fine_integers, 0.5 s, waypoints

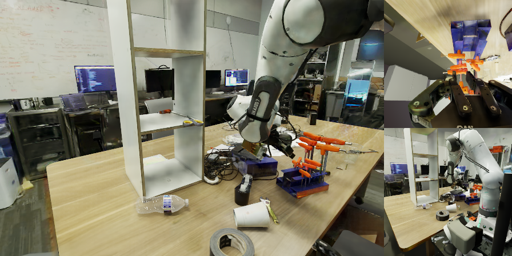R 456 -318 199, -38 -65 -66, 90 -43 -8, 22. Camera 86 453 536, 78 -56 -28, -59 -81 0
45579,-31795,19913,21426,14018,-10431,2157

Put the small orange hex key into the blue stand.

45480,-31945,19988,21423,14038,-10424,2157
